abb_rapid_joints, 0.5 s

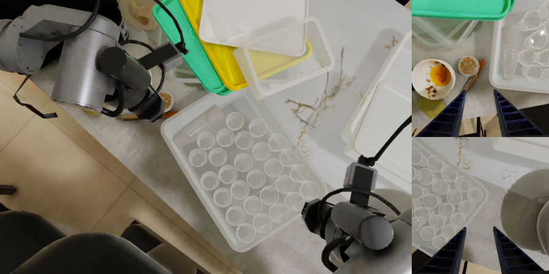R joints -78 -81 73 -134 -75 71 -29, 317 -204 150, 25 7 -97, 26 -96 0, 46. L joints -44 74 -41 -133 66 84 38, 316 210 132, 24 -8 -97, -29 -96 1, 46. Camera 186 -15 821, 19 13 -97, 57 -82 0
T_ROB_R: MoveAbsJ [-77.8,-80.8,72.8,-133.8,-75.3,70.6,-28.8], vmax, fine, tool0;
T_ROB_R: g_MoveTo 46.4;
T_ROB_L: MoveAbsJ [-44.2,73.8,-40.9,-133.4,66.5,83.5,38.4], vmax, fine, tool0;
T_ROB_L: g_MoveTo 46.3;

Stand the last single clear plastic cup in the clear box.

T_ROB_R: g_MoveTo 46.7;
T_ROB_L: MoveAbsJ [-41.7,79.1,-35.1,-133.2,71.1,82.7,41.6], vmax, fine, tool0;
T_ROB_L: g_MoveTo 47.0;
